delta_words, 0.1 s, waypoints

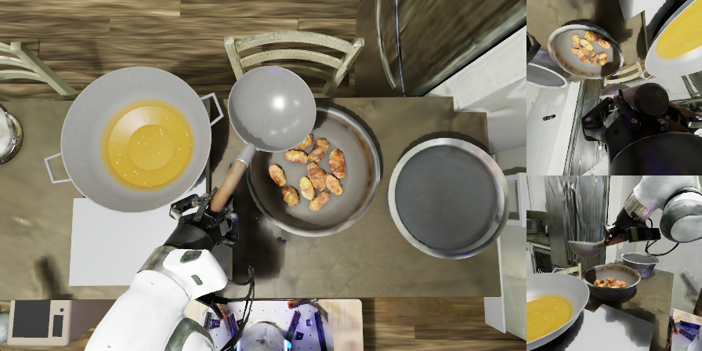R -88 633 19, 30 71 64, -90 -2 44, 31. Camera 1011, -1 99 10, 100 1 0

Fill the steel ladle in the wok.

R left 41 up 2 near 5 tipaway 3 ccw 5 tipright 3 close 30
